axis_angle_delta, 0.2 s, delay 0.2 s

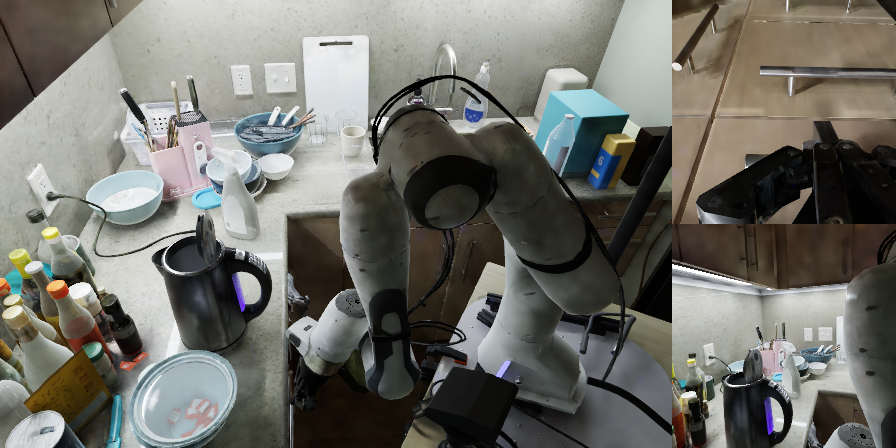R 387 280 63, 31 21 -93, -58 81 -2, 0. Camera 51 690 984, 39 -68 -62, -87 -49 0

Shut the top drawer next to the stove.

position: -3.4 -1.4 6.5; rotation: -0.48 0.87 -0.13 7.3; gripper: 5.3
